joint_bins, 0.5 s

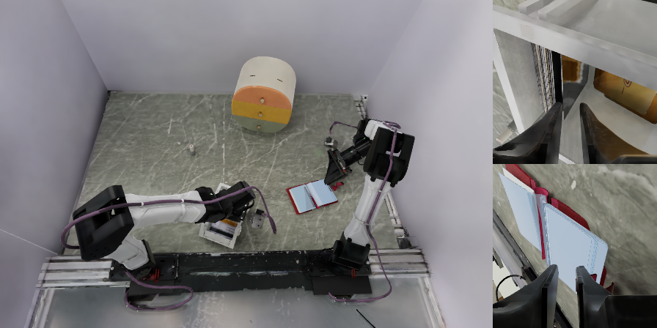R joints -19 135 95 -87 -39 -51, 294 -317 31, -23 75 -62, 21 -59 -78, 17. L joints -65 87 48 -24 -16 52, 203 49 65, 44 -28 -85, -80 30 -51, 13. Camera -175 35 938, 51 -5 -86, -3 -100 4

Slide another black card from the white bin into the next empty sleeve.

128 128 127 128 128 128 47 128 128 128 128 128 128 36
